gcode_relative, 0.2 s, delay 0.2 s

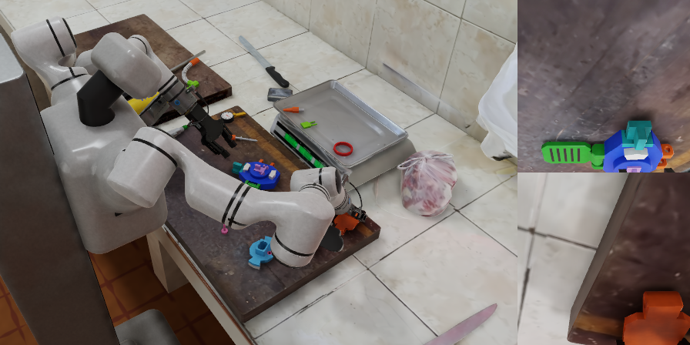R 468 -240 55, 57 22 -79, -38 93 -1, 49. L 319 71 116, 39 -59 -71, 84 55 1, 38. Camera -221 -833 1010, 42 60 -68, 82 -58 0

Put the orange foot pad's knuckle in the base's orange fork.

T1 G91 G1 X-0.7 Y7.2 Z25.2 A2.0 B0.6 C-0.5 S36.2
T2 G91 G1 X15.7 Y5.8 Z12.7 A-6.1 B1.5 C2.7 S59.4
